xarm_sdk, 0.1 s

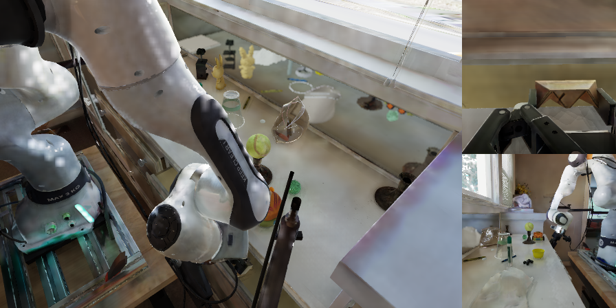R 283 -353 -92, 48 2 -88, -2 100 1, 64. Camera 57 -613 587, 45 57 -69, 79 -62 0
arm.set_servo_cartesian([283.1, -352.9, -92.4, 179.1, 28.6, -179.0])
arm.set_gripper_position(616)

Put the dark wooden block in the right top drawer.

arm.set_servo_cartesian([282.5, -355.7, -95.3, 179.8, 27.5, -178.6])
arm.set_gripper_position(234)
